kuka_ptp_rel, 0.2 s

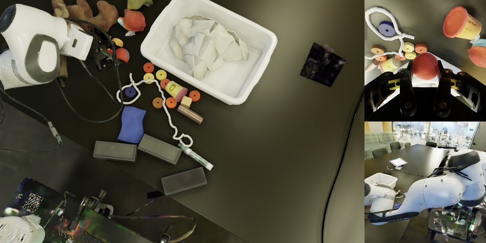R joints 87 85 -62 -94 46 140 70, 622 284 102, 41 -45 -79, 75 66 1, 43. Camera 286 -114 1029, 25 14 -96, 48 -88 0

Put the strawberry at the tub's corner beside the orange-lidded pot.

PTP_REL {A1 -4.45, A2 0.87, A3 2.43, A4 3.83, A5 -3.35, A6 1.80, A7 2.12}
GRIP(2.4)
